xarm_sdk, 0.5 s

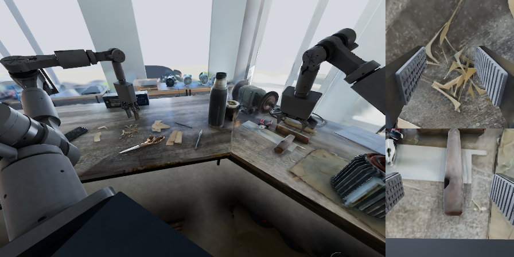R 669 -118 137, 47 -18 -86, -36 -93 0, 81. L 467 656 70, 2 1 -100, 4 -100 -1, 49. Base. Head 29 36. Camera 48 27 460, 72 39 -58, 48 -88 0
right.set_servo_cartesian([669.3, -118.1, 136.7, -180.0, -30.2, -21.0])
right.set_gripper_position(850)
left.set_servo_cartesian([467.4, 655.6, 70.3, -179.3, -1.2, 2.4])
left.set_gripper_position(521)
base.move(0.0, 0.0, 0.0)
head.move(28.8, 35.5)

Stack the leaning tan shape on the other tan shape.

right.set_servo_cartesian([669.3, -118.2, 136.7, -180.0, -30.2, -21.0])
left.set_servo_cartesian([534.2, 528.6, 58.6, -179.7, -0.1, -34.6])
left.set_gripper_position(531)
base.move(0.0, 0.0, -0.1)
head.move(28.7, 35.4)
